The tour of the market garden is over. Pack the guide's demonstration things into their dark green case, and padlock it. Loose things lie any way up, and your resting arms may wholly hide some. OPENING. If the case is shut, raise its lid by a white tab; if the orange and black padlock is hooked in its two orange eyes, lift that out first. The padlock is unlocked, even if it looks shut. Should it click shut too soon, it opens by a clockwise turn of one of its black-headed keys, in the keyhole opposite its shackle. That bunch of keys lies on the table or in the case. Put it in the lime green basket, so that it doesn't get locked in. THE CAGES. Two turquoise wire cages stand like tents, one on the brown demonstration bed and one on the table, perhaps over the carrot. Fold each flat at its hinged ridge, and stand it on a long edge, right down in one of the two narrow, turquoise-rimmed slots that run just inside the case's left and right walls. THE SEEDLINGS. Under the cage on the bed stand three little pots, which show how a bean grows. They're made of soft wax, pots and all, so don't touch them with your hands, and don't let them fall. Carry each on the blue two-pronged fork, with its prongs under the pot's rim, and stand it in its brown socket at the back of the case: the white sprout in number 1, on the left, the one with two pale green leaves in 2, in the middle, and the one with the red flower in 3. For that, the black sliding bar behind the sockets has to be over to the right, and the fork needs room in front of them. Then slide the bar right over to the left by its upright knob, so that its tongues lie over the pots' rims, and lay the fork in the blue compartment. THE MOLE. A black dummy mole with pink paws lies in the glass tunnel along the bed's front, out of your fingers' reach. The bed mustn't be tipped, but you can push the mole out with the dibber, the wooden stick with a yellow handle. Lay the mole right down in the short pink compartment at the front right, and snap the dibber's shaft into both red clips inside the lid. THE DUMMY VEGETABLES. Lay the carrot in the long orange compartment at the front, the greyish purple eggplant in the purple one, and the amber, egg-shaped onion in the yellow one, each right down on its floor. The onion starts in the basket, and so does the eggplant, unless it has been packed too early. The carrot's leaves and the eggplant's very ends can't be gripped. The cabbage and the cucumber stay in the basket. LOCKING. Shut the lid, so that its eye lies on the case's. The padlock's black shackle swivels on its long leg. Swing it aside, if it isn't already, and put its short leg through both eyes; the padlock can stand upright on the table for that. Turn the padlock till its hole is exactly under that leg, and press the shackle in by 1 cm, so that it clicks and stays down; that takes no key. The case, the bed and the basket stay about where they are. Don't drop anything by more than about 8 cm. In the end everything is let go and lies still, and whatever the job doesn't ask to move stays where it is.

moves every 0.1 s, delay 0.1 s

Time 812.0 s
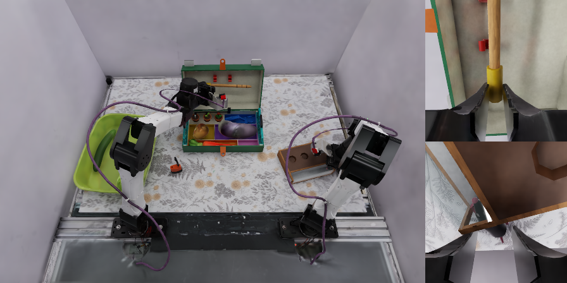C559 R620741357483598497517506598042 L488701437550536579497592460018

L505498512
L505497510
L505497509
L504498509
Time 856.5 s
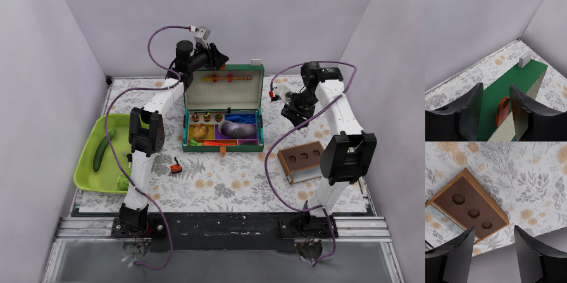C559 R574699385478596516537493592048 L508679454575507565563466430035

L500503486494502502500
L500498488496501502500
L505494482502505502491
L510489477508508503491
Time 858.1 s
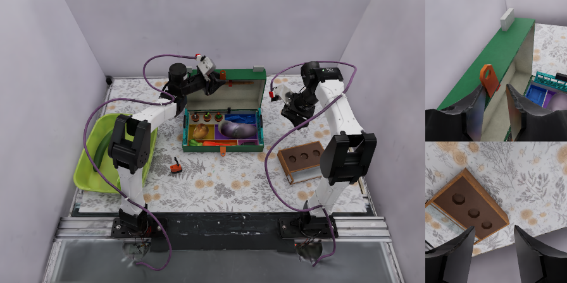C559 R574699385478596516537493592048 L507680425588503547545521413027

L524511423525527516500
L523516423524527516500
L522522423522526517500
L522527423521525518500
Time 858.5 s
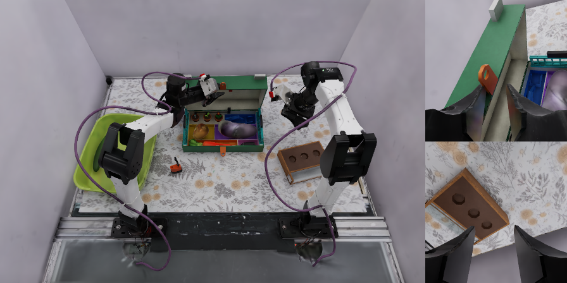C559 R574699385478596516537493592048 L506683412592507539531548418027

L521533426520524519500
L520538428519522520500
L517543433518519520500
L511546440518516521500
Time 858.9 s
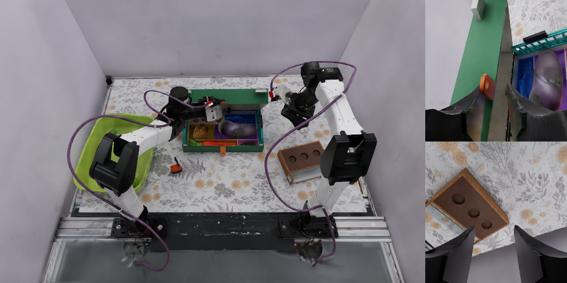C559 R574699385478596516537493592048 L509689397594517530511569428027

L503550450518510521500
L498551459518506521500
L497539471513503516500
L496539477513501516495
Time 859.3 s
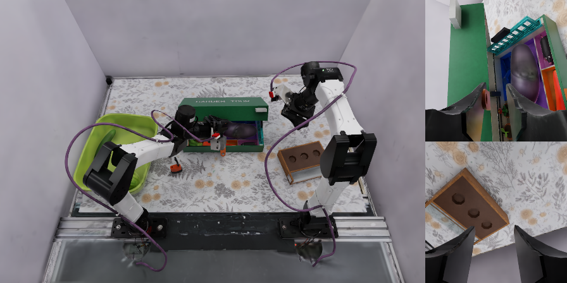C559 R574699385478596516537493592048 L510701383593529525490581442027

L495540480515499516495
L494533484512499513500
L494534486512497513500
L494529491512496512500
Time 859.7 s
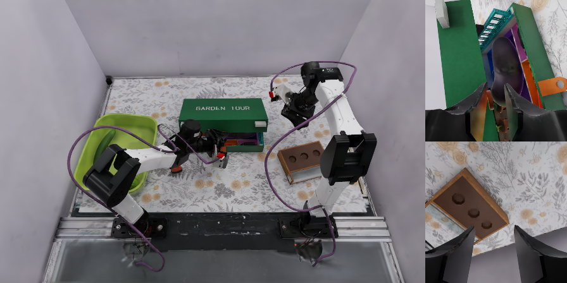C559 R574699385478596516537493592048 L510712376588538528478585453023

L495528491513496511500
L496524493511497509500
L496522497510497507500
L497519500508497506500
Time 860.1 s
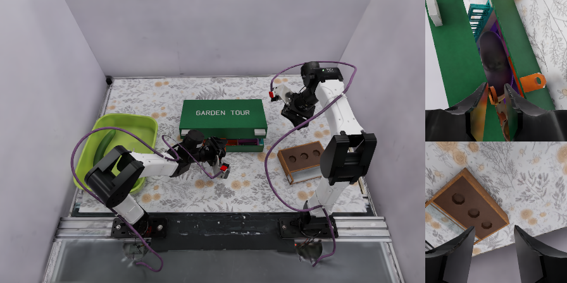C559 R574699385478596516537493592048 L509719373583544535470587461023

L498517499507497505500
L499515498506498504500
L499512498506498503500
L499511498506499503500
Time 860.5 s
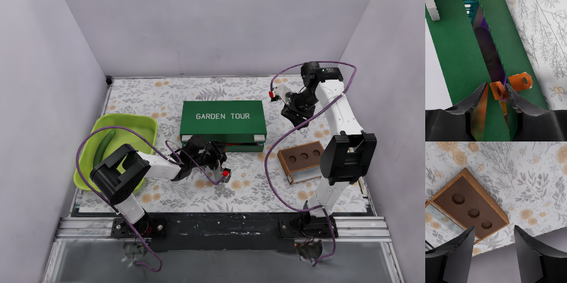C559 R574699385478596516537493592048 L508724373579546539467587464023

L500510498506499503500
L500508498506499502500
L500505499505499501500
L500502499503500500500
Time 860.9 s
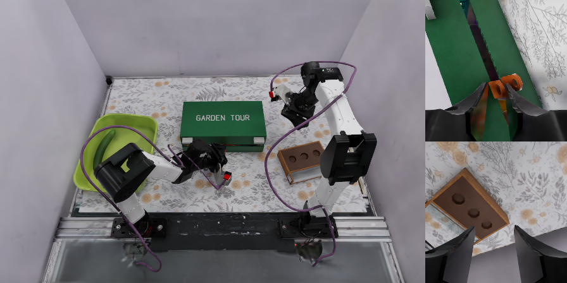C559 R574699385478596516537493592048 L507727373577548542464587467023

hold
L501499499
L501499499
L501499499
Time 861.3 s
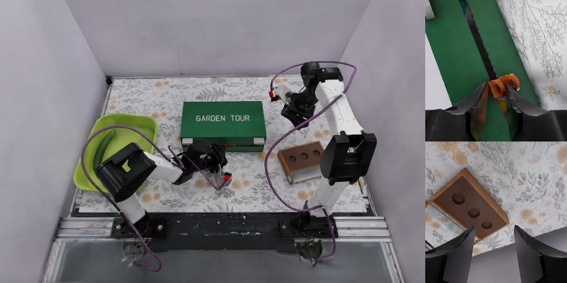C559 R574699385478596516537493592048 L507728372577548543464587468023

L502499499
L502499500
hold
L502498500
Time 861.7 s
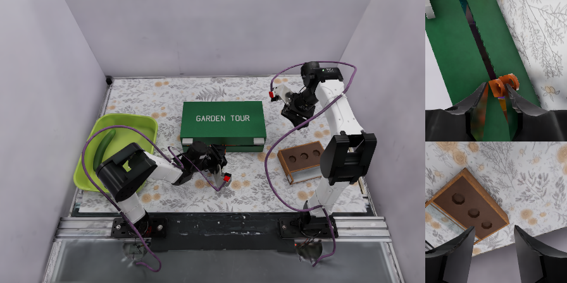C559 R574699385478596516537493592048 L507728372577547543464588469023

L502498500
L502498500
L502498500
L492498494
L482499489
R488504492503503503507 L476499485
R477509484506506506507 L474499484
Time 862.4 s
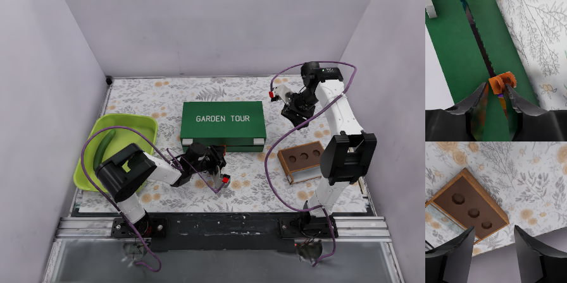C559 R574699385478596516538494592049 L505728371577546544464588470022

R474508482508507507505 L480498489
R466496484513509510509 L485499494
R462490490518511512509 L488502496
R458496487517512513507 L488504495
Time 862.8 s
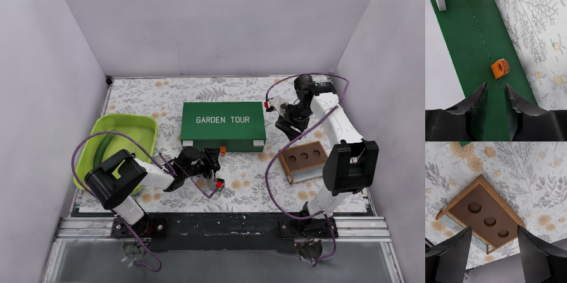C559 R568706377476596518543494590059 L501726368578545544465589472022

R466495493513510511500 L489504496
R466495495514510512507 L485499486
R465496496515512513507 L481495475497500501500
R461501487515513513505 L476493465497500502500
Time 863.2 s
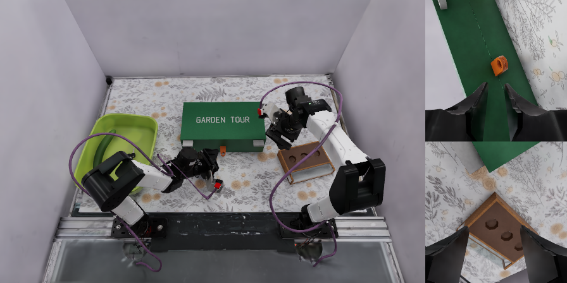C559 R559708371471592528550489586067 L499725366578544544465590473022

R468494493513510511500 L480498472496499503500
R469491497515512511500 L476502475493497504500
R468494498515514512500 L468507478490495505500
R464501490515515512500 L460506474488494505500
